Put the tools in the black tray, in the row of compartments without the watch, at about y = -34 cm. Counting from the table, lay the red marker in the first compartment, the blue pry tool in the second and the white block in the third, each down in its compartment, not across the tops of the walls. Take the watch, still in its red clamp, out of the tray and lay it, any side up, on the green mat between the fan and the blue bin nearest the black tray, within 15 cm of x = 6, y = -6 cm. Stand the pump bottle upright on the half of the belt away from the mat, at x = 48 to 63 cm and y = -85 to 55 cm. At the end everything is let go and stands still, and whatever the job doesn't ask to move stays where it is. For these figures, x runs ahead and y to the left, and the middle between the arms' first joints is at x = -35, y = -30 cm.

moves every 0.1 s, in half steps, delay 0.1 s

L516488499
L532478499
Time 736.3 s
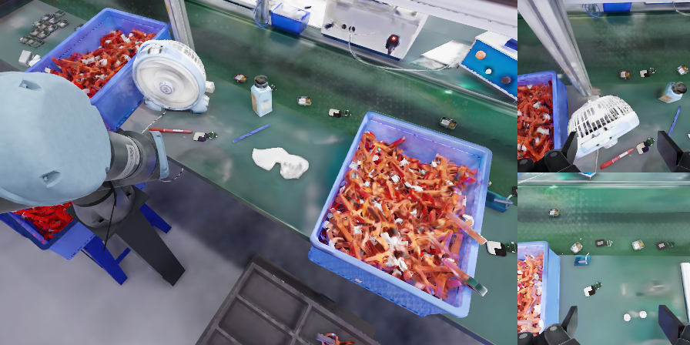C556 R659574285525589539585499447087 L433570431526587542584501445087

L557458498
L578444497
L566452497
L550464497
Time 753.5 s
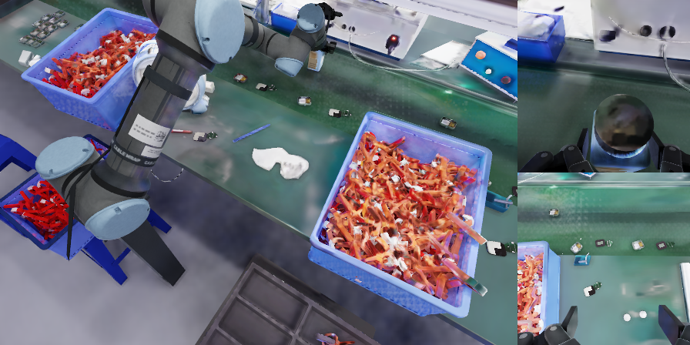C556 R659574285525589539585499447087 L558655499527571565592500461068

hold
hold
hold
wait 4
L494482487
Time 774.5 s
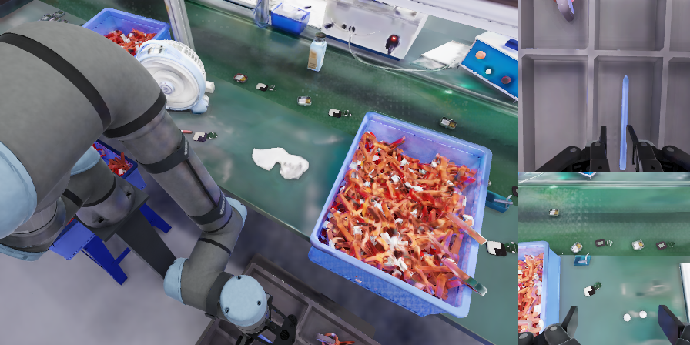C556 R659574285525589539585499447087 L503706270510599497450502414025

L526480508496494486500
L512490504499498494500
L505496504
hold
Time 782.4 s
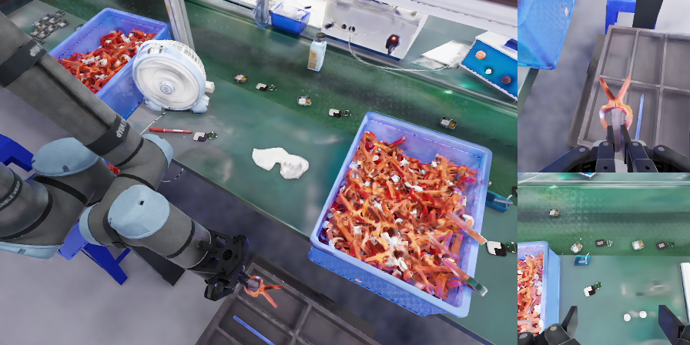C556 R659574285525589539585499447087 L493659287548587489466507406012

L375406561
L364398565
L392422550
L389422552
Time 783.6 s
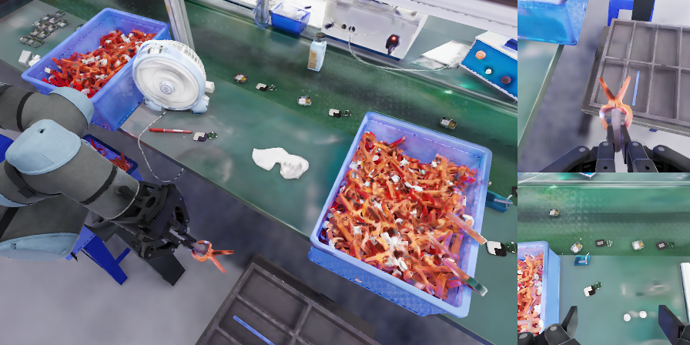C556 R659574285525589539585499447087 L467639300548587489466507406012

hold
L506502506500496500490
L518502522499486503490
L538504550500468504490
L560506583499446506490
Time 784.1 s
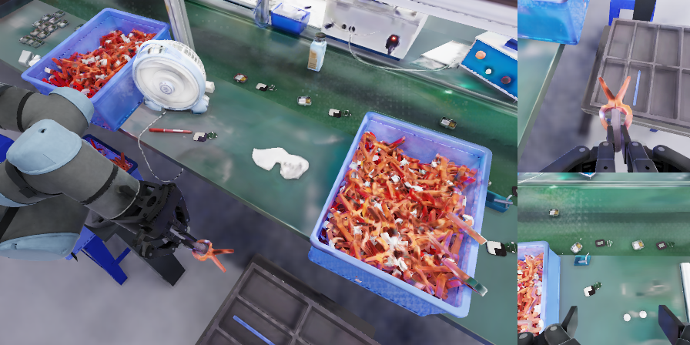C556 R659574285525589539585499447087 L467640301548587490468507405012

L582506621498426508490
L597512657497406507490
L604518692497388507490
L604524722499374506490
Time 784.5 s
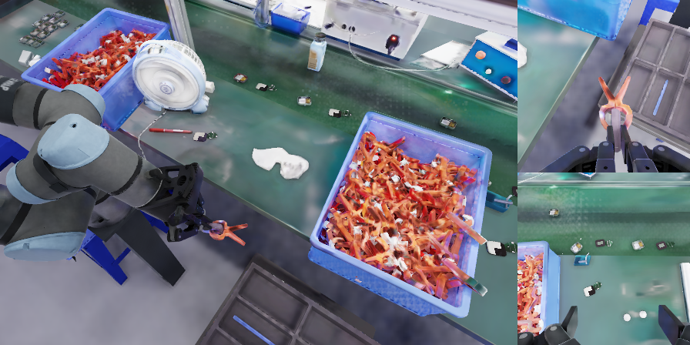C556 R659574285525589539585499447087 L476641314546589503496505400012

L597532748501364502490
L570526697500394500490
L556532710503390498490
L541538719504388495490
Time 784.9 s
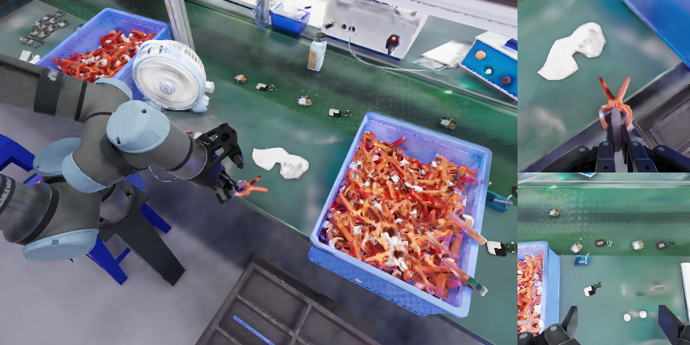C556 R659574285525589539585499447087 L487644340537590524545505411012

L529546741507378493490
L514554752511374491490
L498556748513378490490
L484556729514386489490
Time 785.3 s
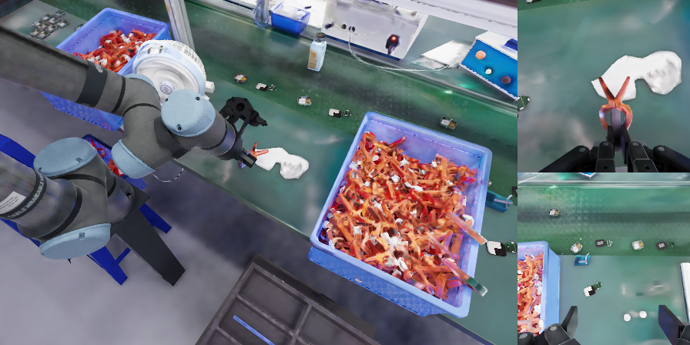C556 R659574285525589539585499447087 L491650371520588543586506449012

L476552701514400489490
L471546663514418489490
L475534619512440493490
L483522576509462495490
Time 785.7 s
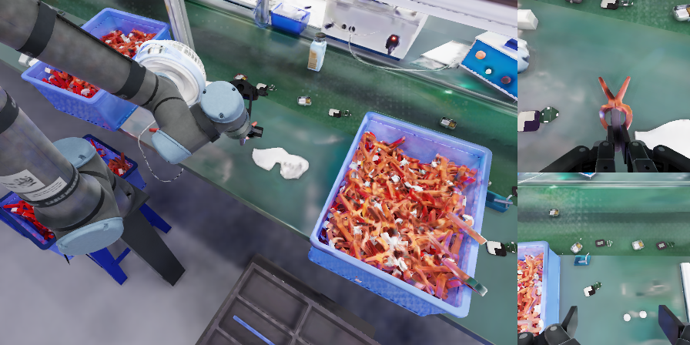C556 R659574285525589539585499447087 L489656392506585552598504483012

L490512544505478497490
L496506524503490498490
L500502512
L501500506
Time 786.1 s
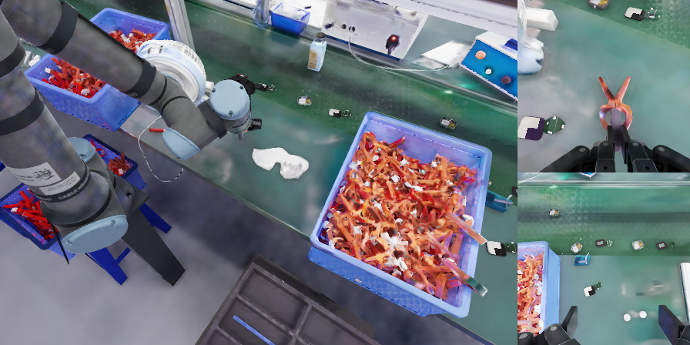C556 R659574285525589539585499447087 L487658399500584555600503495012

L502500503
hold
hold
hold
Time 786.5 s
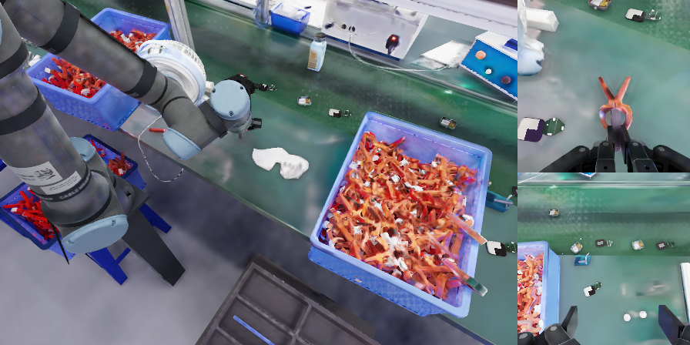C556 R659574285525589539585499447087 L487658400500583555600503496012

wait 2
L500504500
L500508500
L500512500
L500514500
L500516500
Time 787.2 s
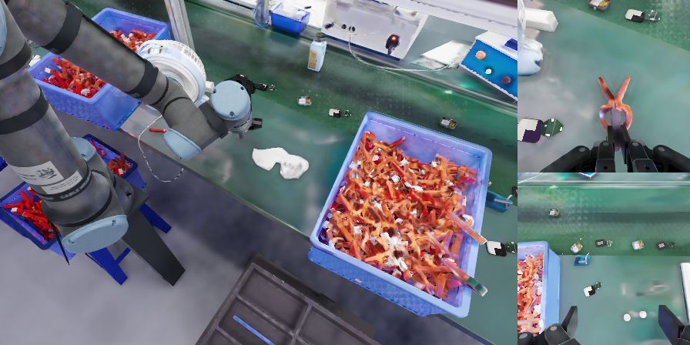C556 R659574285525589539585499447087 L488659400501583555600502496012

L499514498
L499514498
L499512498
L499512498
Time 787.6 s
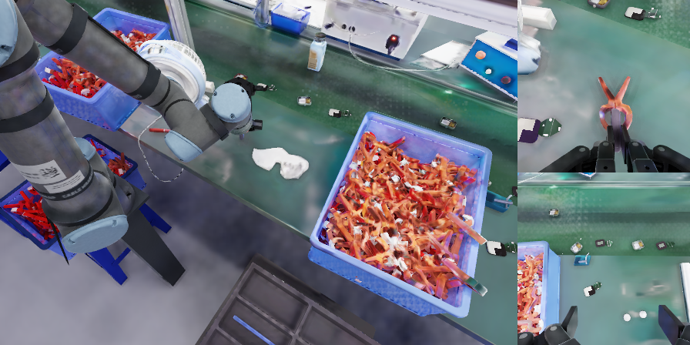C556 R659574285525589539585499447087 L488660400501583555600502496012

L497512499
L497510499
L497510499
L497510499
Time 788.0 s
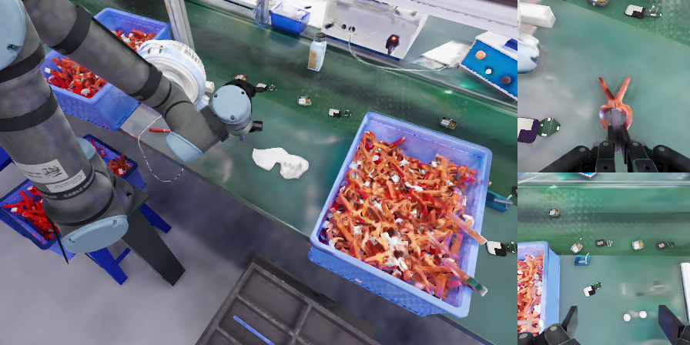C556 R659574285525589539585499447087 L488661400501583555600502496012

L499510498
L499510498
L499510498
L499510498
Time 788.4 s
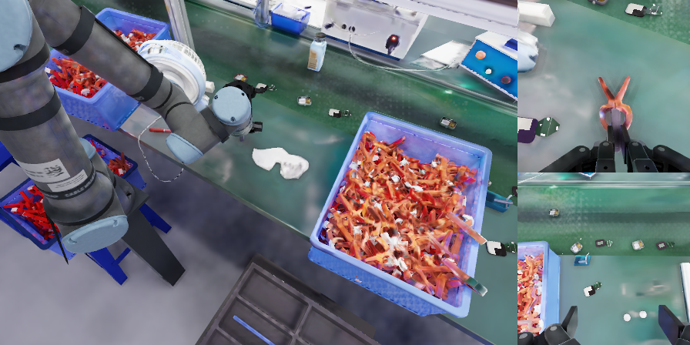C556 R659574285525589539585499447087 L488662400501583555600502496011

L499510498
L497508499
L497506499
L497504499
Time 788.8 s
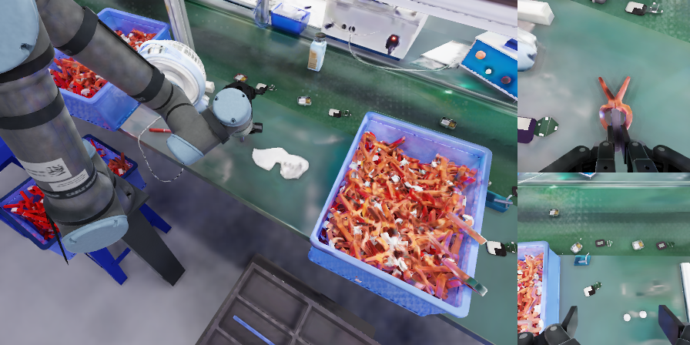C556 R659574285525589539585499447087 L488663400501583555600502496011

hold
hold
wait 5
L502500499500500500514
L502500499500500500510
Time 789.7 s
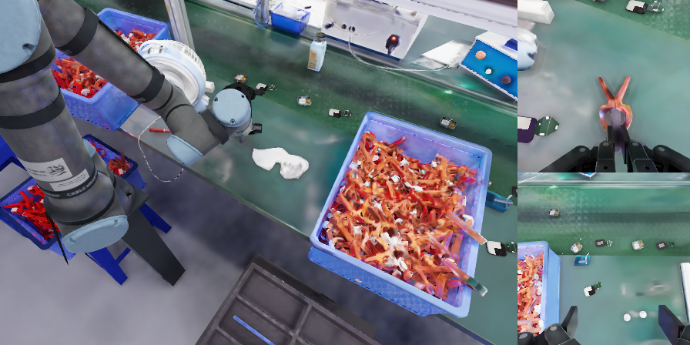C556 R659574285525589539585499447087 L487664400500583555600502495011

L502500499500500500510
L500500500500500500510
L500500500500500500509
L501498502
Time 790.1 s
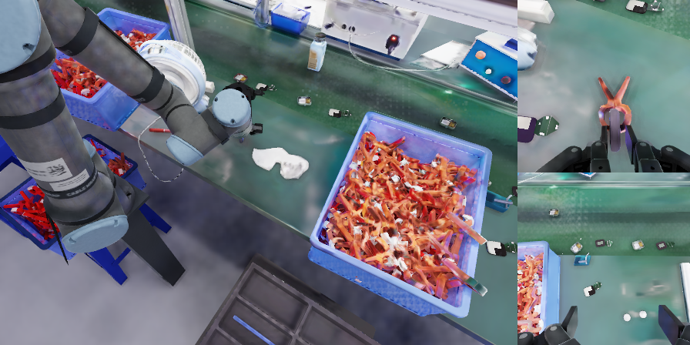C556 R659574285525589539585499447087 L487664400500583555600503495023

hold
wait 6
L498478501
L497458499
L491438524489510502500
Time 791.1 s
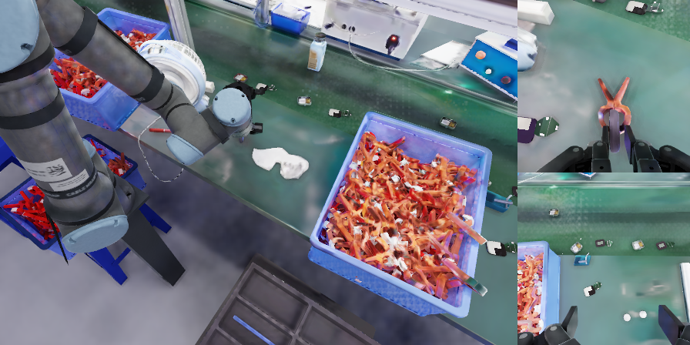C556 R659574285525589539585499447087 L487662400500583555600503495021

L486424549482520504500
L480420574474530507500
L476418590469538507500
L473416601466542509500
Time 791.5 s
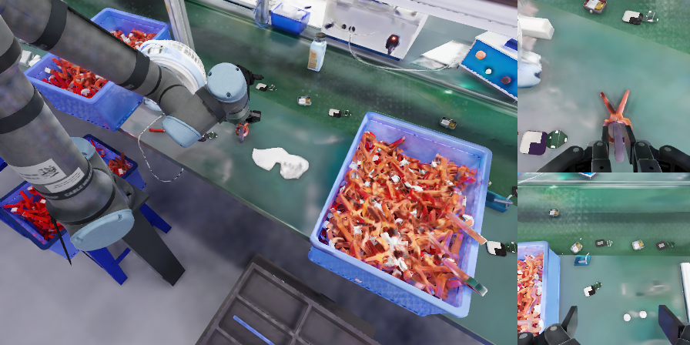C556 R659574285525589539585499447087 L486655405502587550599504489021

L472416607465544508500
L478436582473534505500
L484456557480522503500
L489474532489512502500
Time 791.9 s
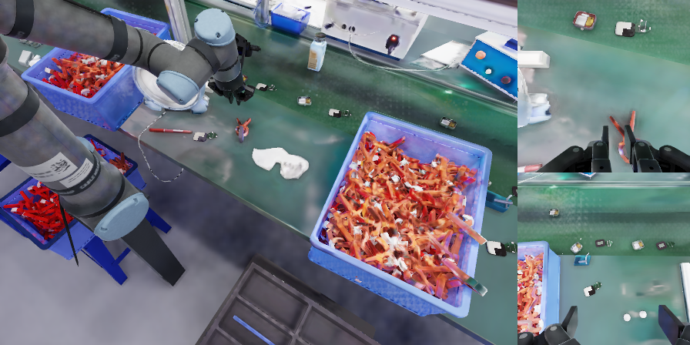C556 R659574285525589539585499447087 L483645418507593535595504470021

L495488515496506500500
L497494507
hold
hold
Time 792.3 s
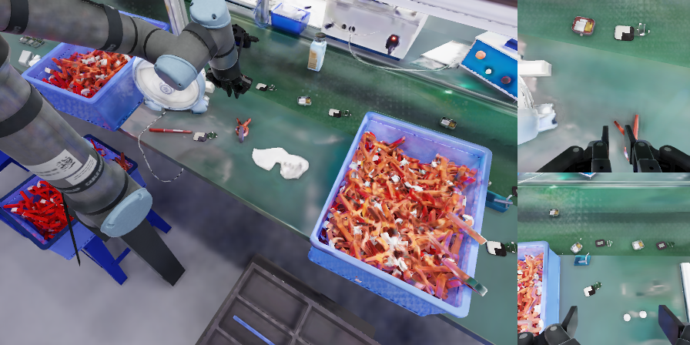C556 R659574285525589539585499447087 L482643420507594533595504468021

hold
L500502500499502503500
L496508509497506511500
L491514520496516521500
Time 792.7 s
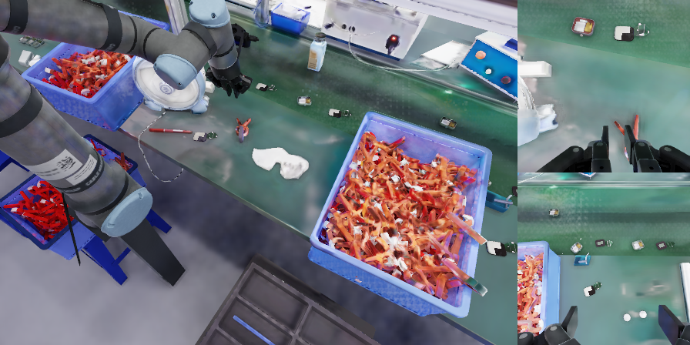C556 R659574285525589539585499447087 L482643420507594533594504467021

L482522532493526535500
L475530546487538548500
L466536559483548560500
L459540567476558571500
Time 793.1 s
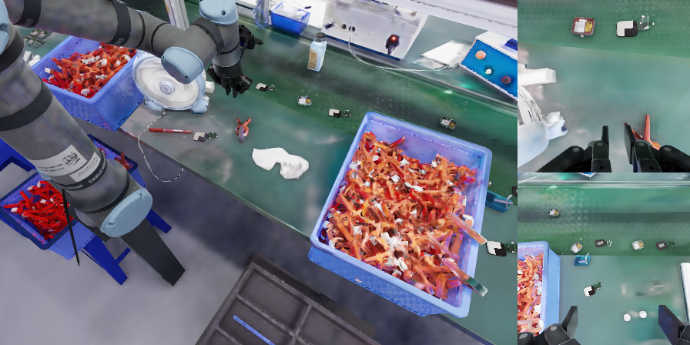C556 R659574285525589539585499447087 L480645424498595530590515458021

L455542575470568577500
L452542582463576584500
L449542585455582587500
L450538587447586589500
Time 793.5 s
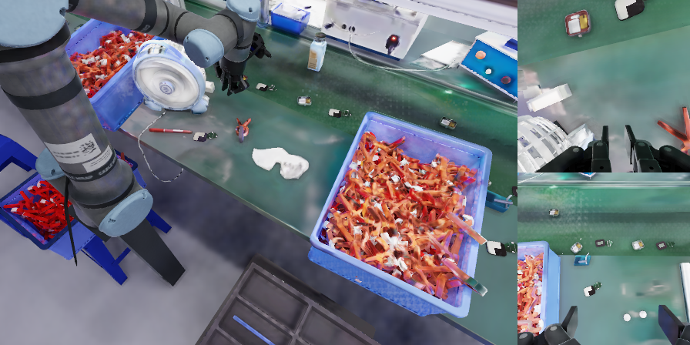C556 R659574285525589539585499447087 L474650434472593522562535430021

L451536589441586588500
L458532587437586584500
L463528584433582579500
L468524581432576573500
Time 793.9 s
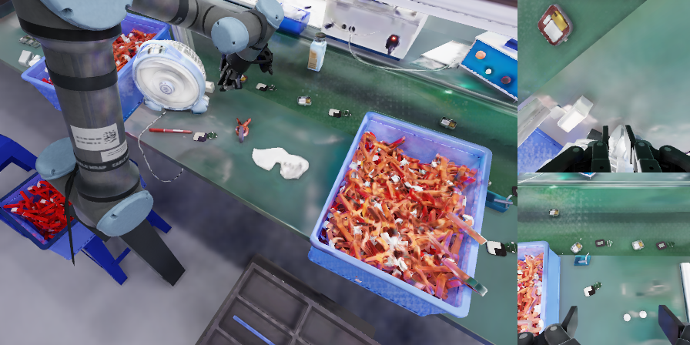C556 R659574285525589539585499447087 L469654443449584516525532409021

L475520574437568565500
L482518565443558556500
L486514553453546546500
L491512539464534534500
